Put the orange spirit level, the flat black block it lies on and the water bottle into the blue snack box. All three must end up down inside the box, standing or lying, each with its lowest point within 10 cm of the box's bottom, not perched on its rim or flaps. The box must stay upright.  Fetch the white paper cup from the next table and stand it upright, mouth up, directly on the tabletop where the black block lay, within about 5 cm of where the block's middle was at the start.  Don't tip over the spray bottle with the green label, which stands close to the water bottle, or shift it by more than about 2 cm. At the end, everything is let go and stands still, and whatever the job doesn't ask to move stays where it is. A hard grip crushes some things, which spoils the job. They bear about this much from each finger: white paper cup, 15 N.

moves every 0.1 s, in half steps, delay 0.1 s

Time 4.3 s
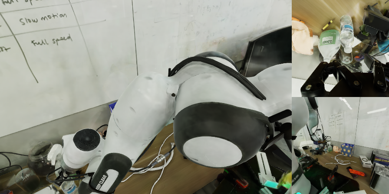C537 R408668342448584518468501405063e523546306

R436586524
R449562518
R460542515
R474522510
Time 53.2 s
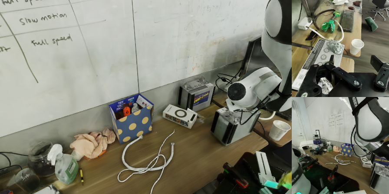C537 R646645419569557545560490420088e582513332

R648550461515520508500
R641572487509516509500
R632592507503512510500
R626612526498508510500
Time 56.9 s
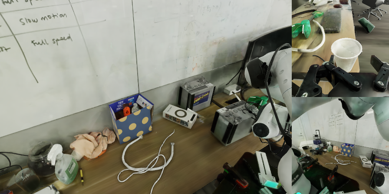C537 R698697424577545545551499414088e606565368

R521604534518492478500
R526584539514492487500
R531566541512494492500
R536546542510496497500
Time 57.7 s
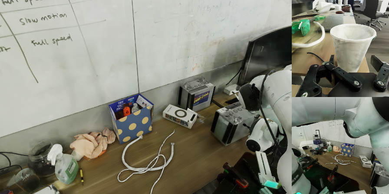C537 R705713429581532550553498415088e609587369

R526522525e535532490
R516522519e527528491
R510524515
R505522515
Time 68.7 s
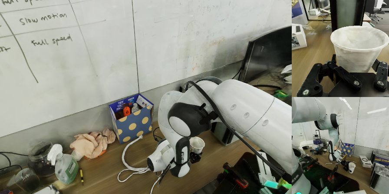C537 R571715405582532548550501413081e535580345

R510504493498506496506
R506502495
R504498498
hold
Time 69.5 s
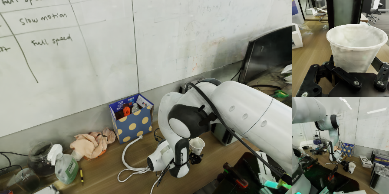C537 R572716404584531545547500412088e535581345

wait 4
R493500495
R488500493
R473500486
R464498480
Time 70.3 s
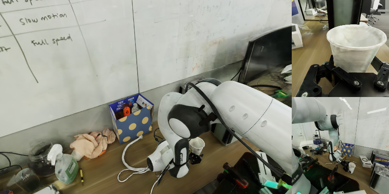C537 R571716404584531545547499412088e535581345

R449492474
R440486469
R434468465
R429450463
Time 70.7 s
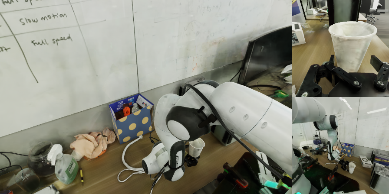C537 R565716400584531545547499412088e533580342

R432422464
R435400467
R445386469
R456378468
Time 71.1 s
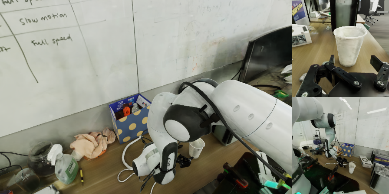C537 R553707395584530545547500412088e530575338

R473396471
R485414474
R499444480
R508466485
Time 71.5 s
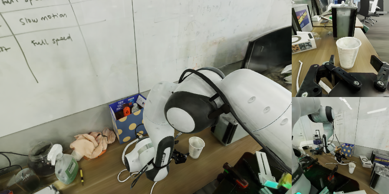C537 R547694393584530545547500412088e530565336

R511480490
R509486491
R506488495
R501490497
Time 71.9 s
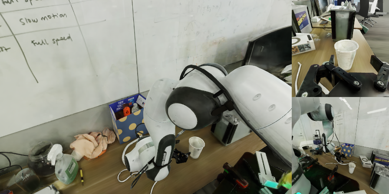C537 R548692391585530544547499412088e530562335

R498496501
R496500502
R496506502
R496508502
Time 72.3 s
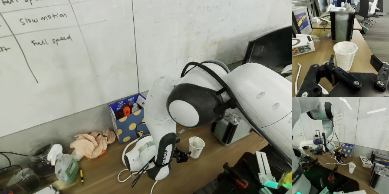C537 R548690391584530544547499412088e531560335

R499508503
R499506503
R499504503
R499504503
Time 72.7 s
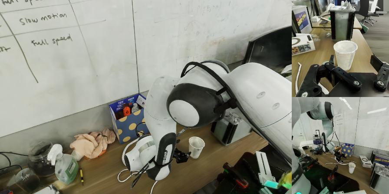C537 R548691391584531544547499412088e531559335

R500502504
R500502504
R500502504
R500502504
R500502504
R500502504
R500502504
R499502503
hold
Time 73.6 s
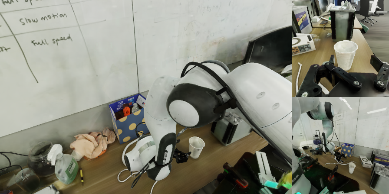C537 R548691391584531545547499412088e531560335

hold
hold
hold
hold
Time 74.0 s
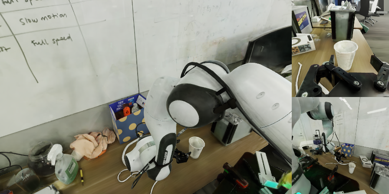C537 R548691391584531545547499412088e531560335

done
